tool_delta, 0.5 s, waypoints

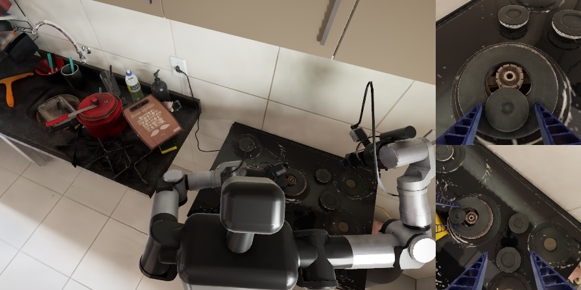R 484 891 504, -16 86 48, 95 0 32, 52. L 289 1132 529, 79 58 21, 26 0 -97, 66. Camera 1162, -1 84 54, 100 1 0

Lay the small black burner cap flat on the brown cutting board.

R500500500500500500499 L496498500500499499501
